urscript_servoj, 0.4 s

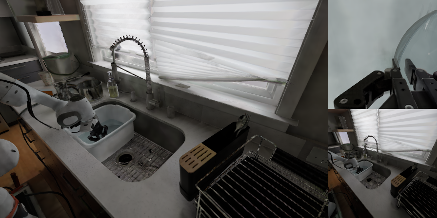R joints -92 -52 130 -125 74 151 76, 484 266 -159, 18 -1 -98, 98 -5 18, 12. Camera 156 -567 560, 63 57 -52, 66 -75 -2
servoj([-1.6073, -0.9112, 2.2680, -2.1740, 1.2992, 2.6420, 1.3273])
rq_move(219)

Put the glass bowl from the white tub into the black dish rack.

servoj([-1.5994, -0.9138, 2.2668, -2.1779, 1.2930, 2.6371, 1.3374])
rq_move(254)
